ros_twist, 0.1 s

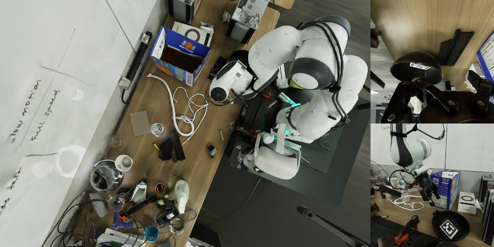R 402 -104 114, 2 -54 -84, 100 6 -2, 87. Camera 441 323 1407, 3 -7 -100, -91 -41 0

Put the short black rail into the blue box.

twist: {linear: {x: 0.011, y: 0.003, z: -0.020}, angular: {x: -0.08, y: 0.00, z: 0.06}}
gripper: {position: 0.088}
